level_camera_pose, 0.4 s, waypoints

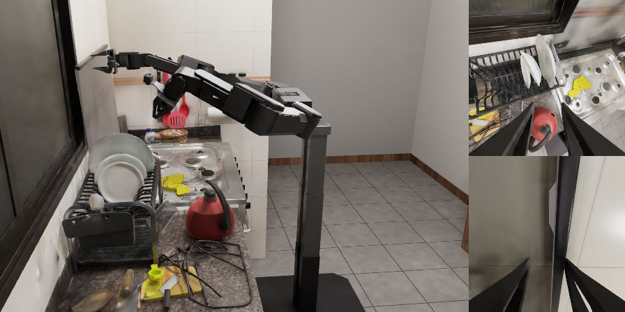R -597 305 2012, -99 2 -11, -2 -100 1, 49. L -264 413 1571, -56 77 31, 23 -22 95, 40. Base. Camera 858, 0 34 94, 100 0 0
R351576753401502489498400501049 L434603643444577531523478595040 B500500500

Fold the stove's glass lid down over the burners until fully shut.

R351572753401500490500400501000
